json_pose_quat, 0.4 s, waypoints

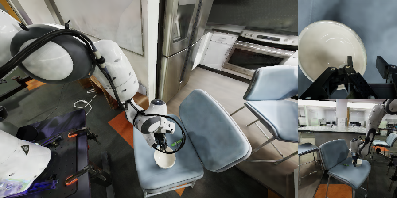R 566 -106 59, -7 -26 -96, -5 96 -26, 47. Camera 393 -323 773, 30 64 -71, 90 -44 -1
{"arm": {"position": [0.566, -0.106, 0.059], "rotation": [0.036, 0.021, -0.990, 0.131], "gripper": 0.047}}

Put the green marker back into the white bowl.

{"arm": {"position": [0.615, -0.099, 0.104], "rotation": [0.025, 0.019, -0.995, 0.090], "gripper": 0.046}}
